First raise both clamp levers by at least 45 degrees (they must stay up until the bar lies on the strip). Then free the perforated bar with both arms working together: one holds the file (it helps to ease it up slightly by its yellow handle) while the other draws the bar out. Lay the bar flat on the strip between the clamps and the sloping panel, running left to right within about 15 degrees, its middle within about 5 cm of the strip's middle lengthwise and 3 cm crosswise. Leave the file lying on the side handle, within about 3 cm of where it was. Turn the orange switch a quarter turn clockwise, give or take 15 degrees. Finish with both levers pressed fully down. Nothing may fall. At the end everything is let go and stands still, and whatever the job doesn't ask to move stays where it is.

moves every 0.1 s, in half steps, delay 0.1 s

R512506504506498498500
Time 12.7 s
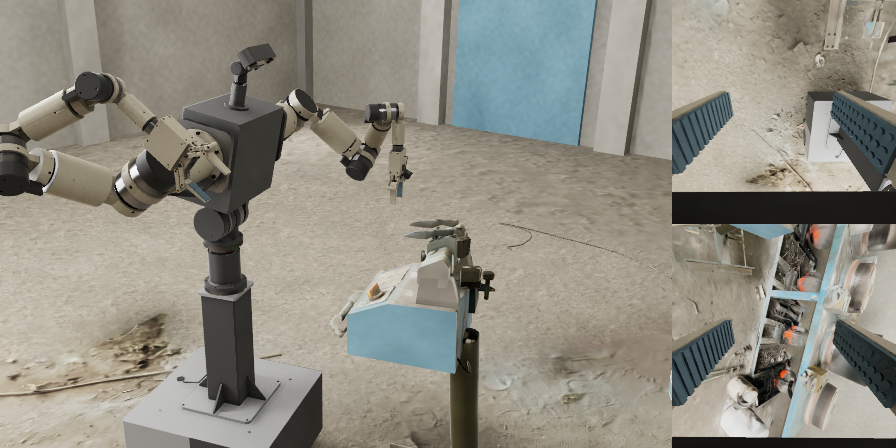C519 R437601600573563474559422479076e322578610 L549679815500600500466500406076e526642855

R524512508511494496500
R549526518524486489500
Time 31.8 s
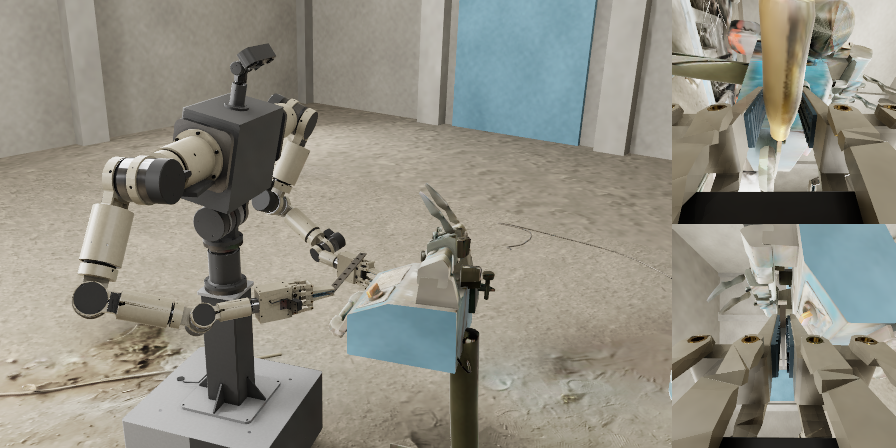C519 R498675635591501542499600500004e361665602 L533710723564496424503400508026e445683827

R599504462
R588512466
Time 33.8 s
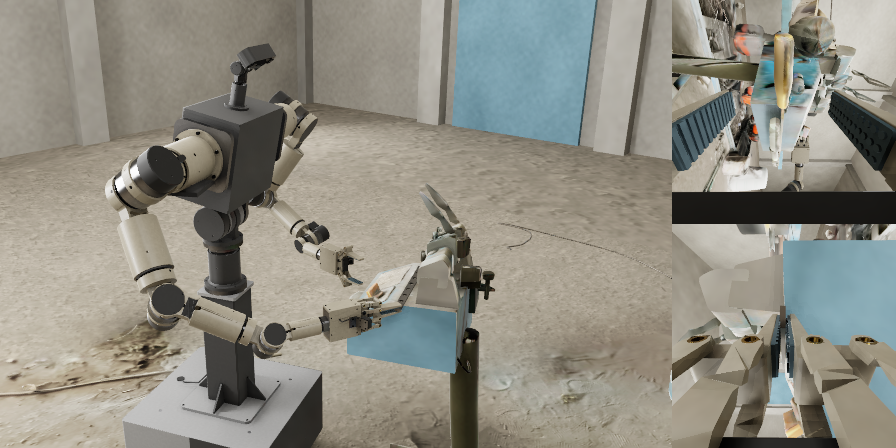C519 R536683627591500542500600500005e402668603 L518711740564498423502400504074e431682844

R500502500500500500513
hold
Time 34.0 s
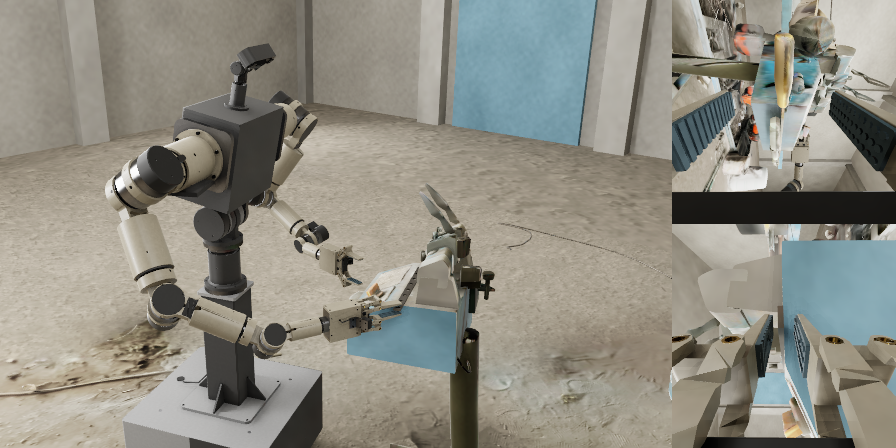C519 R536684627591500542500600500018e402668603 L518711740564498423502400504074e431682844

hold
hold
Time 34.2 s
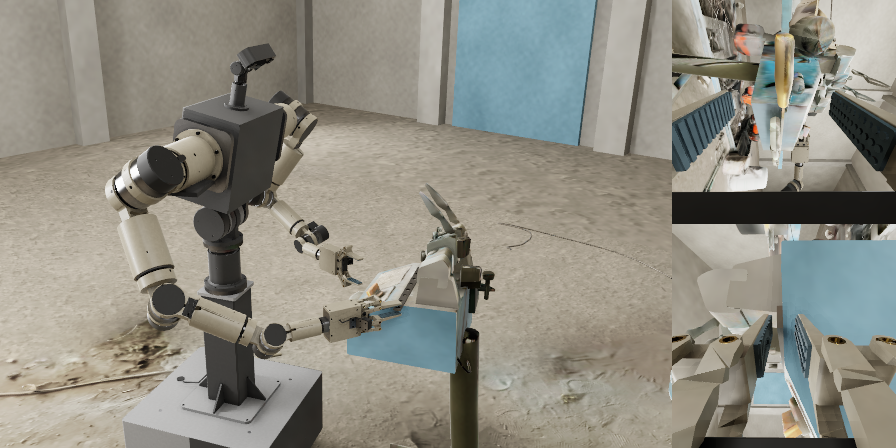C519 R536684627591500542500600500019e401668603 L518711740564498423502400505074e431682844

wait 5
R490498491
R480498482
R462496467
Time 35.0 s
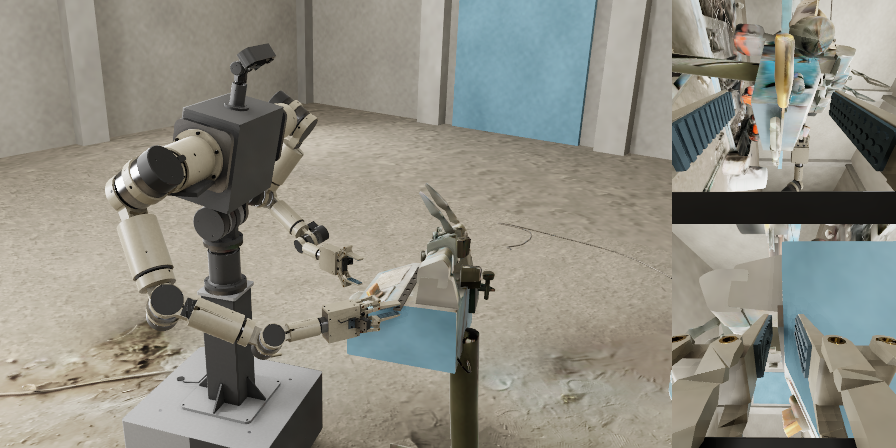C519 R535683626591500542500600500019e400668602 L518711740564498423502400505074e431682844

R447492455501502502500
R460476483502524510505
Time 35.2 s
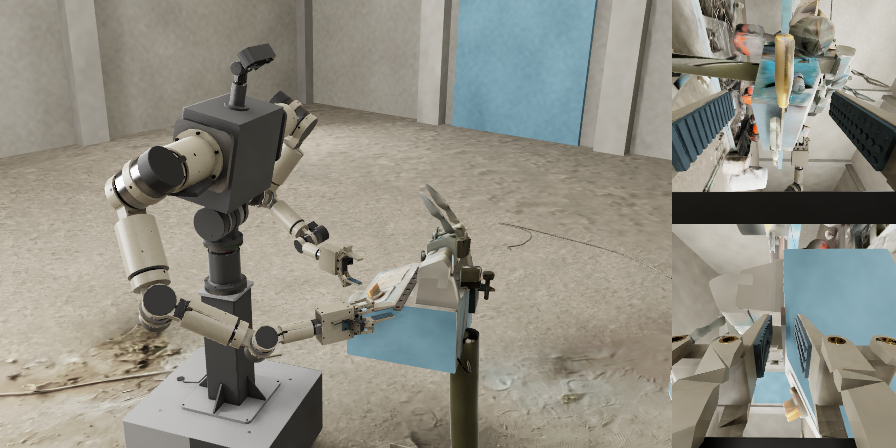C519 R530683622591500542500600500019e395667601 L518711740564498423502400505074e431682844

R482476502502526510505
R480462516502532512500
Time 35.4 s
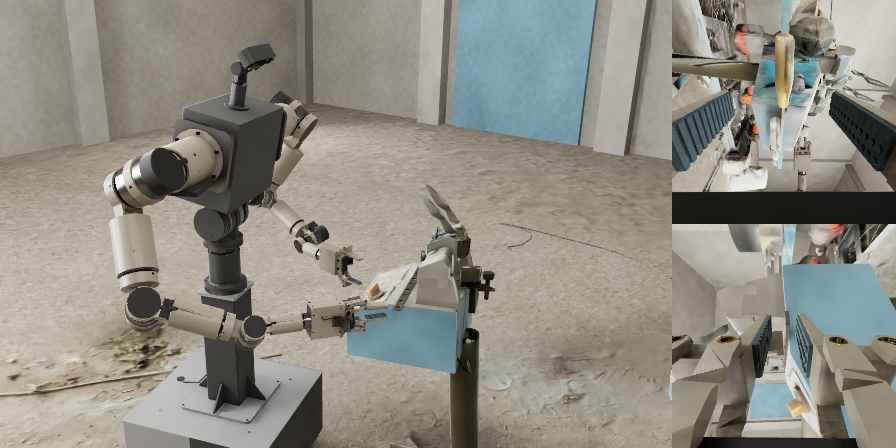C519 R527681621594504533495600500022e388669601 L518711740564498423502400505074e431682844

R483460530501548519506
R483466523504532511506
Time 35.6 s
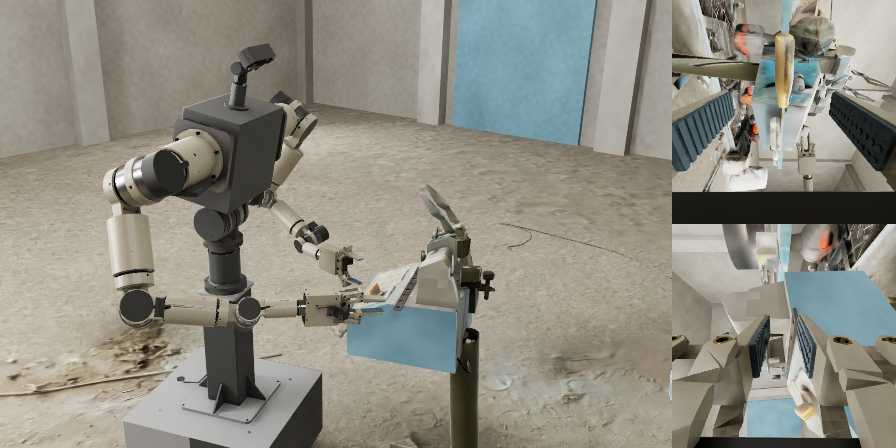C519 R525677624598512513487599501025e383674609 L518711740564498423502400505074e431682844

R482466526506536511500
R483476540508536533500
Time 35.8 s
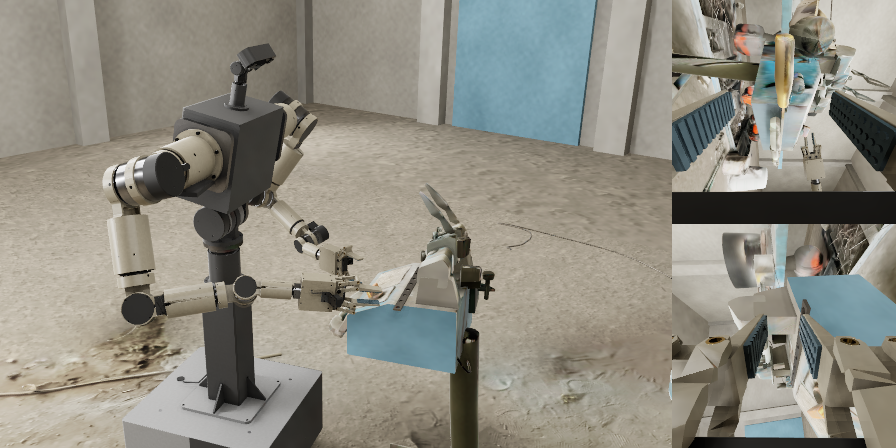C519 R524674625599515506485599503028e383678616 L518711740564498423502400505074e431682844

R482484556521524546500
R487494564521514552500
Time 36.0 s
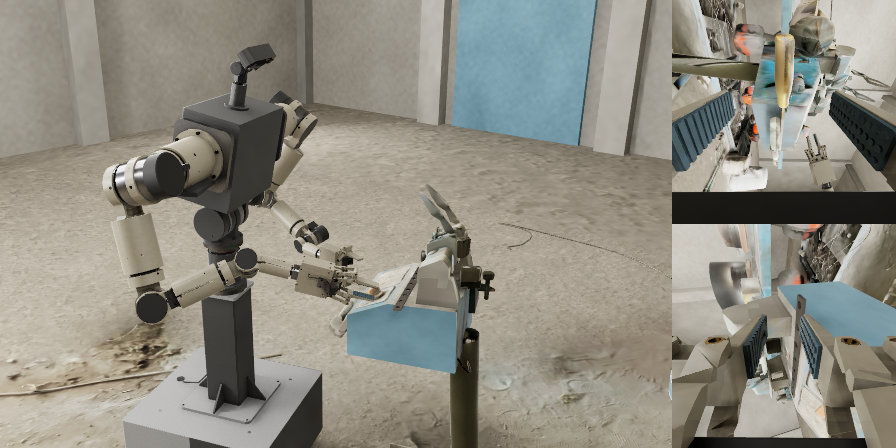C519 R521674629595530494471595511028e390680625 L518711740564498423502400505074e431682844

R489500570524508553500
R491500569524508553500
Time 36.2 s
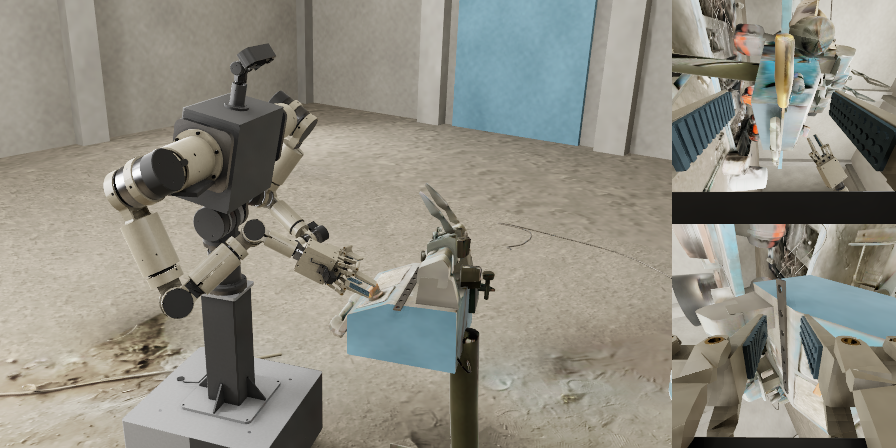C519 R520675636586550493452585521028e406678628 L518711740564498423502400505074e431682844

R491506569524508555500
R494506564522508549500
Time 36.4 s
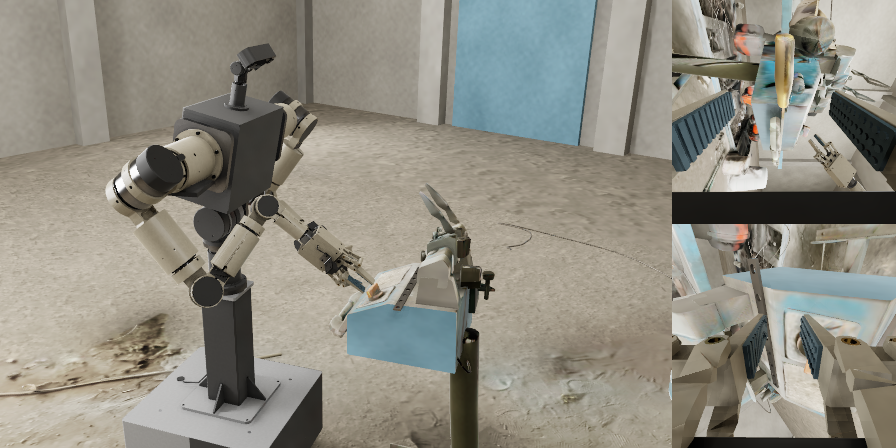C519 R518677646569572497432566532028e425670634 L518711740564498423502400505074e431682844

R493506558520508544500
R495504540515504531500
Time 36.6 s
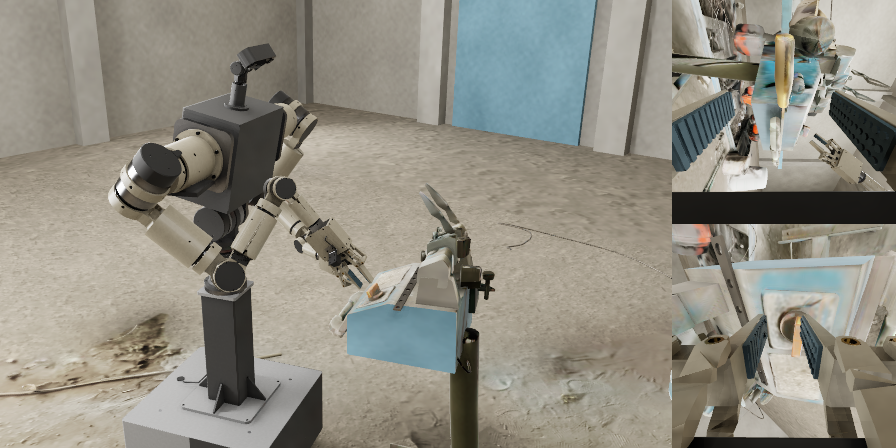C519 R517678650559581500425554537028e434665638 L518711740564498423502400505074e431682844

R498500524509502518500e533468503
R500500511503502508500e515484495
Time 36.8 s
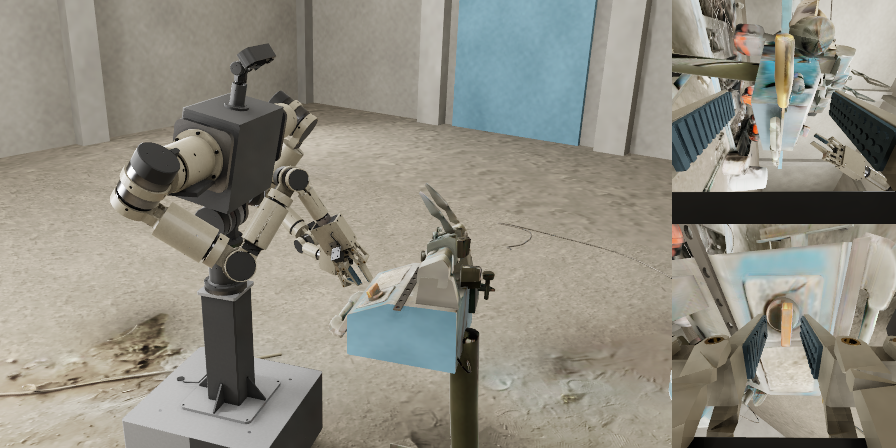C519 R516678654550586503420545541028e439660641 L518711740564498423502400505074e431682844

hold
hold
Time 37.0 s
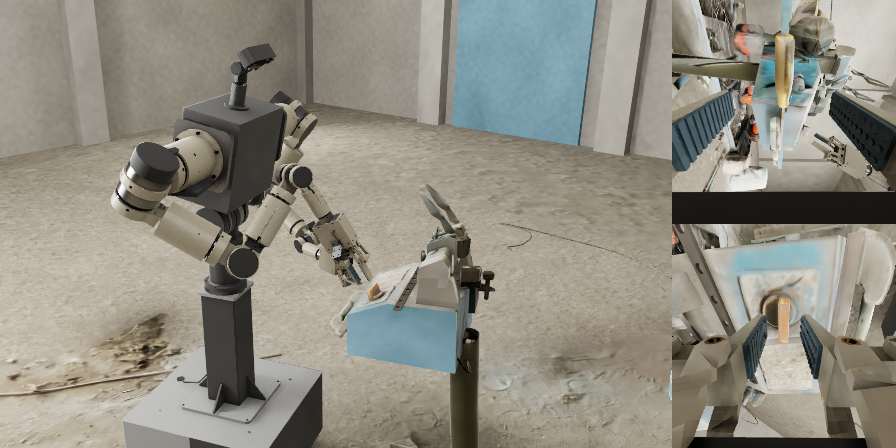C519 R516678655549587504420543541028e440659640 L518711740564498423502400505074e431682844

hold
R506510500
R511518500
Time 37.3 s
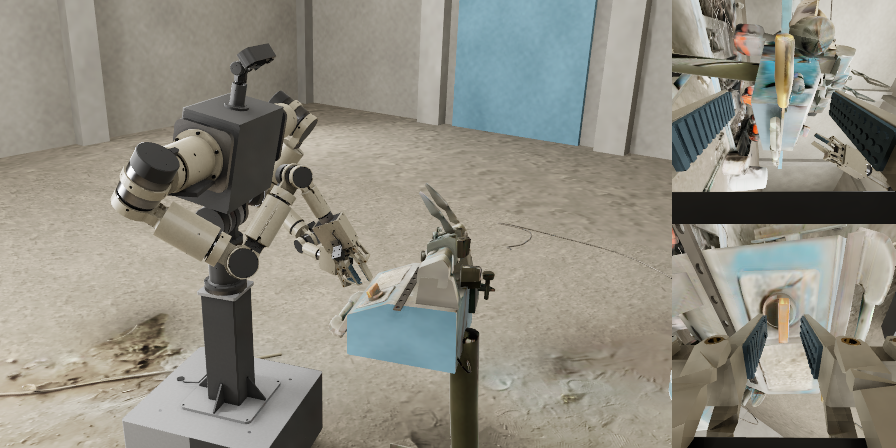C519 R517678655549587504420543541028e440659640 L518711740564498423502400505074e431682844

R513528502
R518534502
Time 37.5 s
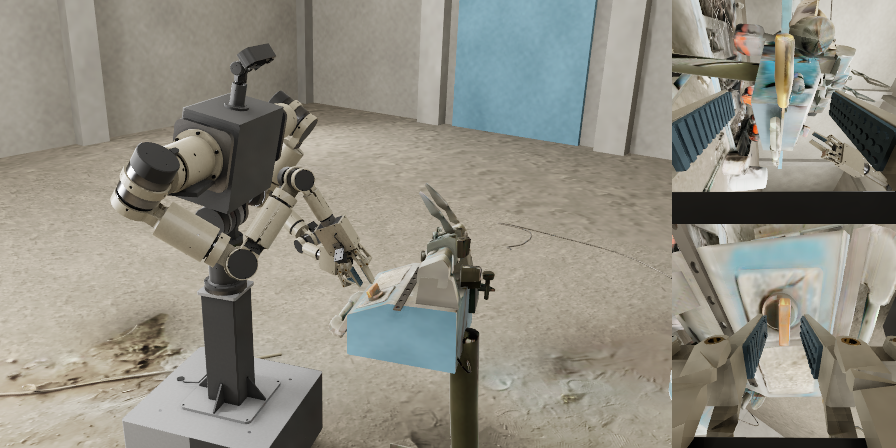C519 R519681655549587504420543542028e439660640 L518711740564498423502400505074e431682844

R515530501
R511524500
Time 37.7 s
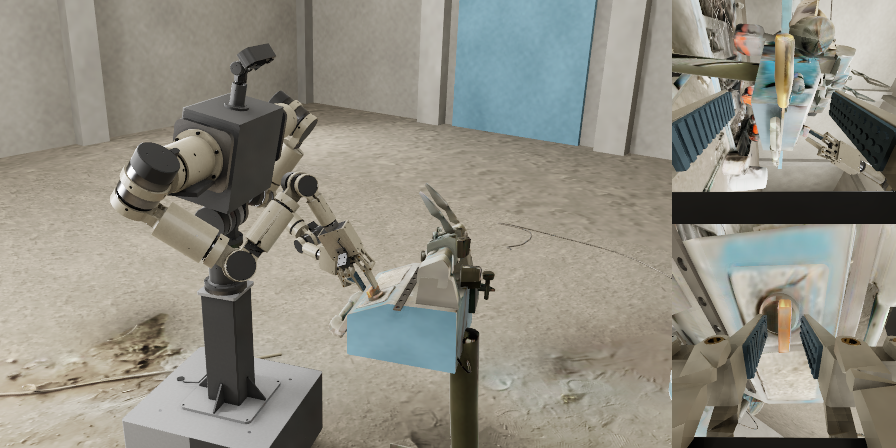C519 R521685655549587504420543542028e438661640 L518711740564498423502400505074e431682844

R506512500504506501500
R500504500506514500500
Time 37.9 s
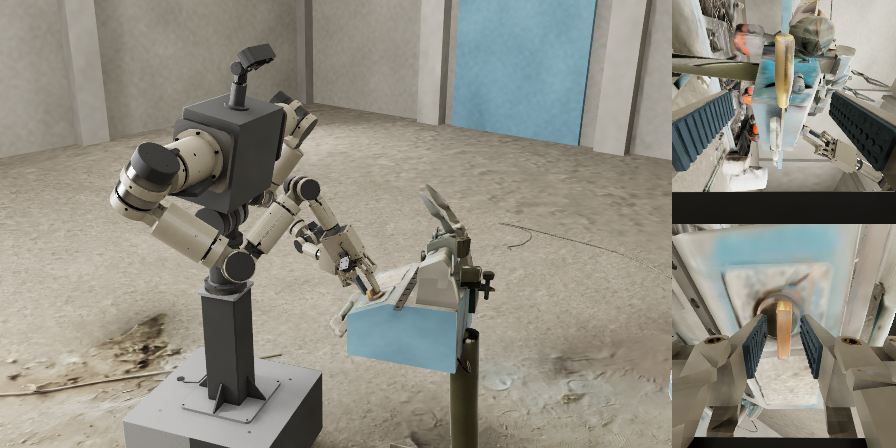C519 R521686655549587504420543543028e438661640 L518711740564498423502400505074e431682844

R501500502513530495489
R501500504519542493489e484516514
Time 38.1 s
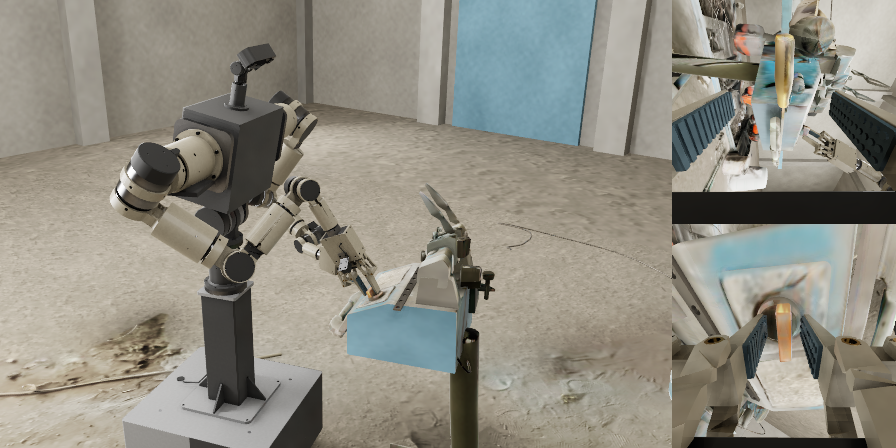C519 R521686655550587503425542550027e437662641 L518711740564498423502400505074e431682844

R499502504523548492491e483518517
R501500504524554489500
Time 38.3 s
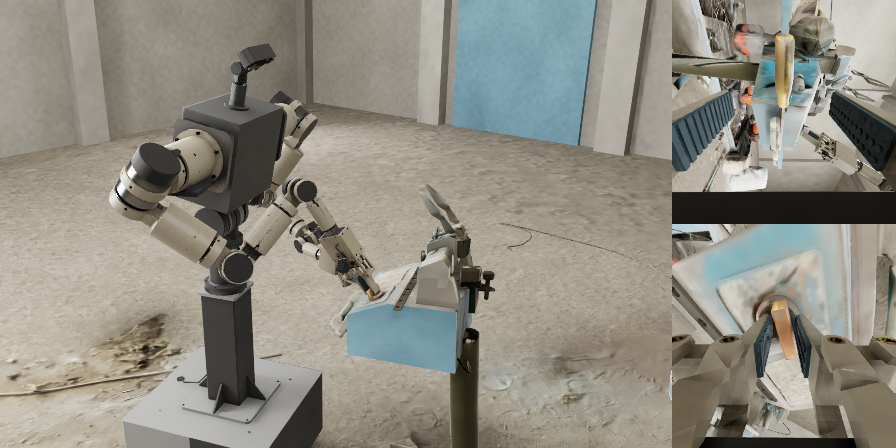C519 R521686656553585501436539566019e436664644 L518711740564498423502400505074e431682844

R501500504526556490500
R501500504526556490500
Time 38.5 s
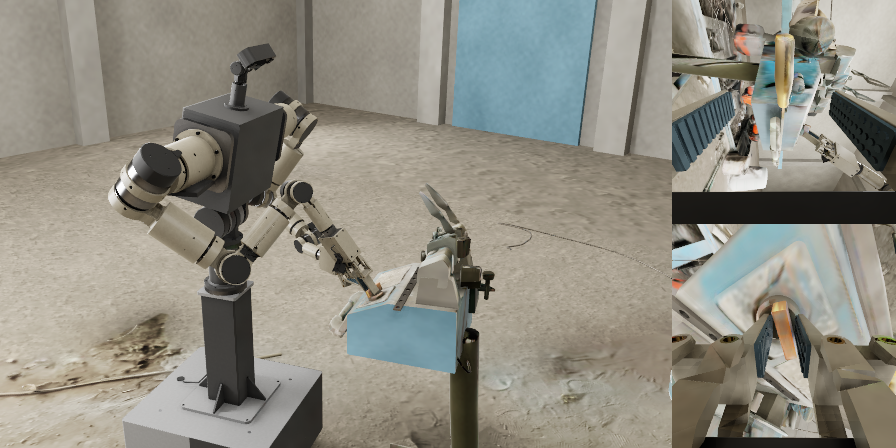C519 R522686656556583497453534582019e433666647 L518711740564498423502400505074e431682844

R501500504524556491500e490506521
R501500504524554491500e495502510
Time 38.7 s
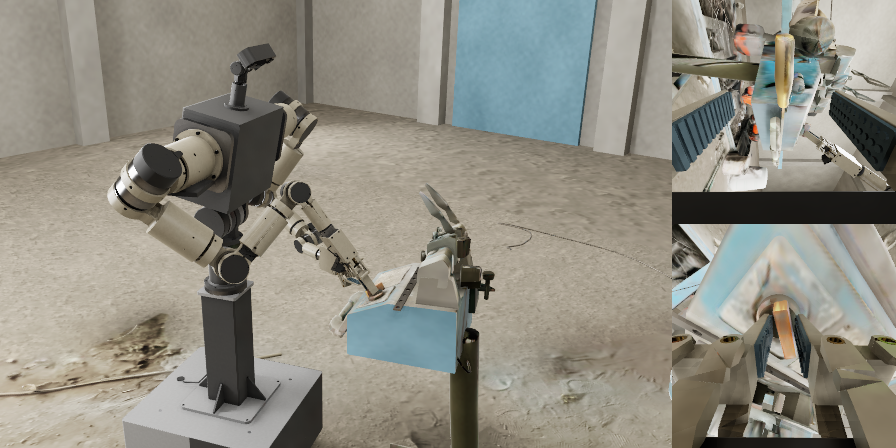C519 R522686656558581492479525595018e432667651 L518711740564498423502400505074e431682844

R503500501524554491500
R503500501524556491500
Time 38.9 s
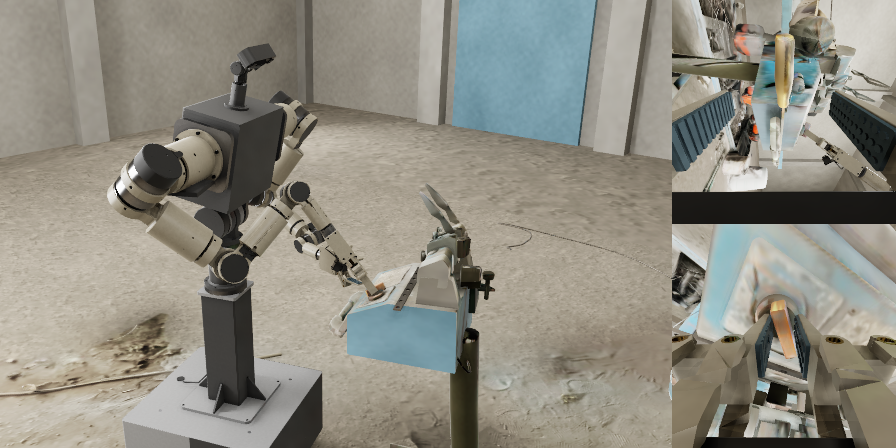C519 R522686656559580487501516599018e431667654 L518711740564498423502400505074e431682844

R503500501524556491500
R503500501526556490500e508490510
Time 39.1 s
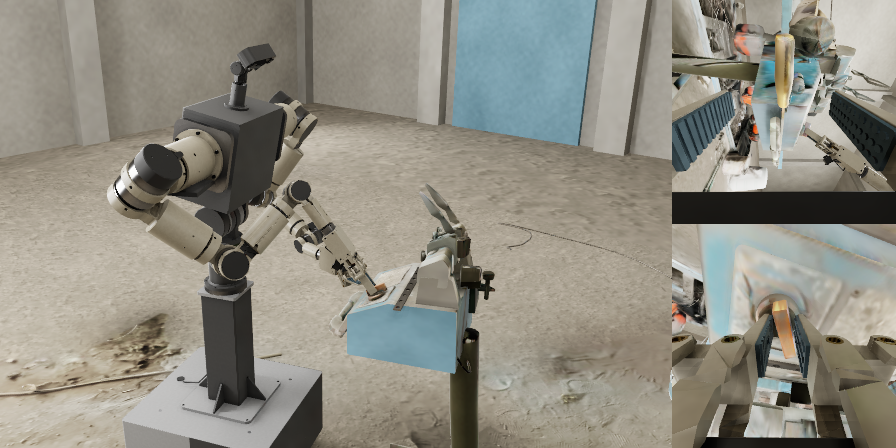C519 R523686656558579483517509598018e431666657 L518711740564498423502400505074e431682844

R503500501524550491500e514488497
R504498499519544493500
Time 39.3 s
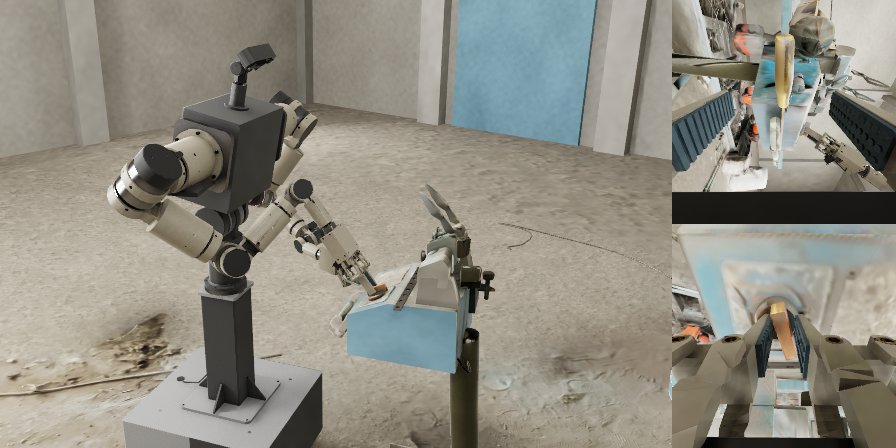C519 R523686657557579479538498593018e432665659 L518711740564498423502400505074e431682844

R502498499513532495500
R501498502508518497500
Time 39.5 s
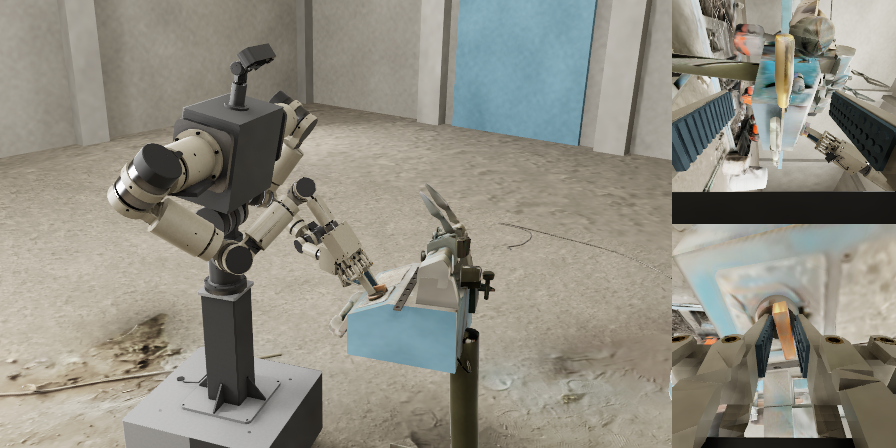C519 R523686656555579475551491586018e433664660 L518711740564498423502400505074e431682844

R500500500504508499507e508496482
R500500500502502499507e508498476
